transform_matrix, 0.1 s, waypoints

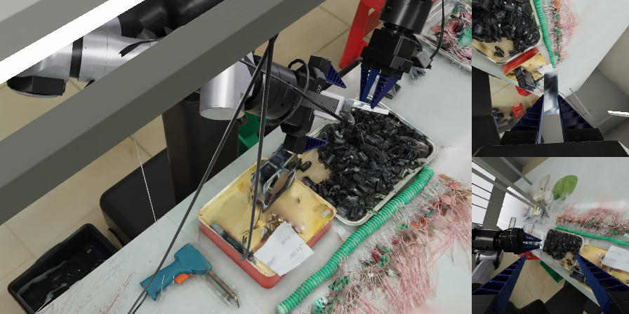R 349 -37 402, 33 70 -63, 33 -71 -62, 103. L 337 105 311, 25 -64 -72, 87 -18 46, 30. Camera 717 -630 1227, -42 40 -82, 69 72 0
right matrix: 0.883 0.331 0.334 0.349 0.000 -0.711 0.703 -0.037 0.470 -0.621 -0.628 0.402; gripper: 0.103
left matrix: 0.424 0.870 0.250 0.337 0.744 -0.178 -0.644 0.105 -0.516 0.459 -0.723 0.311; gripper: 0.030

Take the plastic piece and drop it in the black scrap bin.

right matrix: 0.878 0.341 0.336 0.349 0.004 -0.708 0.707 -0.037 0.479 -0.619 -0.623 0.402
left matrix: 0.359 0.881 0.307 0.354 0.723 -0.054 -0.689 0.060 -0.591 0.470 -0.656 0.339; gripper: 0.000
